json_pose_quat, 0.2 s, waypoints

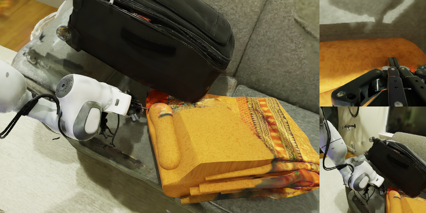R 695 -75 75, 50 -36 -79, 67 73 9, 0. Camera 319 -344 840, 46 25 -85, 47 -88 0
{"arm": {"position": [0.695, -0.075, 0.075], "rotation": [0.316, 0.357, 0.876, -0.079], "gripper": 0.000}}

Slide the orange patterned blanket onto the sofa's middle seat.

{"arm": {"position": [0.693, -0.119, 0.066], "rotation": [0.314, 0.357, 0.875, -0.089]}}
